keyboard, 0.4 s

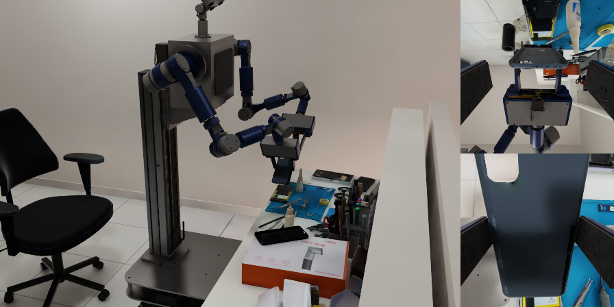R 234 762 1928, 21 83 52, 94 -2 -35, 77. L 272 703 2031, -30 53 -79, 94 0 -35, 86. Base. Camera 876, 0 34 94, 100 0 0

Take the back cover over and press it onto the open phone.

R> a2 f17 s10 k7 j3 x11 L> d1 f9 s2 i6 q1 l2
